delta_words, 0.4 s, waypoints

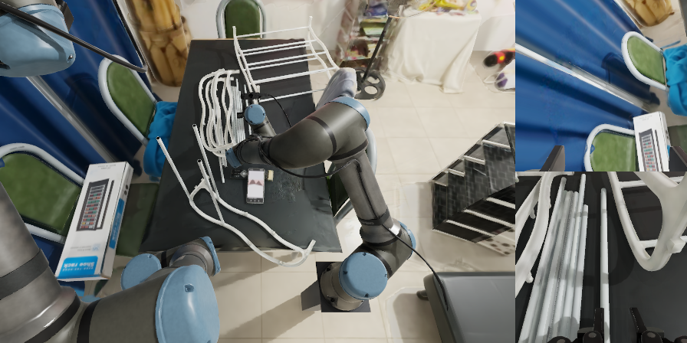R -38 930 888, -8 71 70, 99 0 10, 24. L -405 230 465, -53 65 54, 78 62 1, 88. Camera 972, 0 86 52, 100 0 0

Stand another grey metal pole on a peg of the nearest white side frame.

R left 14 down 14 away 41 tipaway 0 open 1 L right 0 tipaway 0
